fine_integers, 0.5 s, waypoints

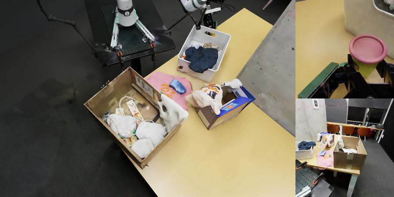R 243 671 51, 87 5 -49, 4 -100 -3, 43. Camera 1275 -174 1221, -44 12 -89, 27 96 0
24337,67068,5109,-26758,-332,-15580,4305

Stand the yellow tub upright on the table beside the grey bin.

24181,67016,2701,-26726,-342,-15618,225
